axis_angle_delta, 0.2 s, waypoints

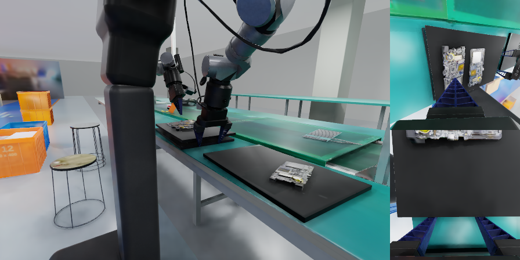R 207 -135 15, 2 35 -94, 100 -6 0, 87. L 235 158 91, 8 -44 -90, -2 -90 44, 0. Camera -213 -724 232, 50 83 -23, 86 -52 0

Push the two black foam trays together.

right position: 0.3 0.9 0.2; rotation: 0.80 -0.58 0.17 0.5; gripper: 8.6
left position: 0.0 0.0 0.0; rotation: -0.20 -0.86 -0.48 0.1
